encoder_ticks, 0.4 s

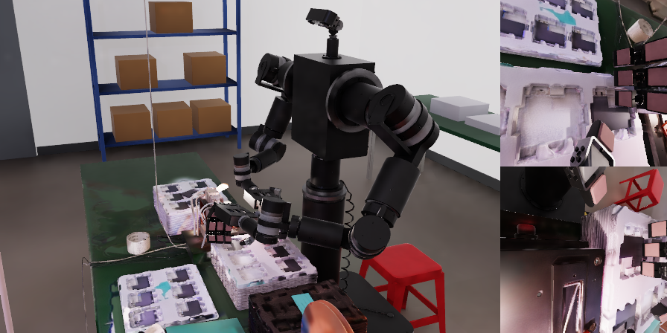R joints 110 -84 -128 -75 -68 -55 78, 218 18 87, -69 59 -41, 70 68 -20, 94, tips -33 88 163, 27 182 203, 16 209 181, 12 232 154. L joints 48 71 133 75 63 53 91, 413 108 120, -60 -51 -61, -75 62 21, 53, tips -24 -98 157, -24 -152 166, -28 -172 140, -32 -190 113. Camera 906 1610 985, -32 -88 -34, -94 34 0
3301,1089,594,1189,1273,1420,2940,94,-33,88,163,27,182,203,16,209,181,12,232,154,2591,2852,3560,2896,2768,2646,3087,53,-24,-98,157,-24,-152,166,-28,-172,140,-32,-190,113

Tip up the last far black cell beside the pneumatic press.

3301,1089,594,1189,1273,1421,2940,94,-32,89,163,27,182,203,17,209,181,12,232,155,2600,2854,3557,2887,2759,2648,3117,52,-25,-98,157,-25,-152,166,-28,-171,139,-31,-191,113
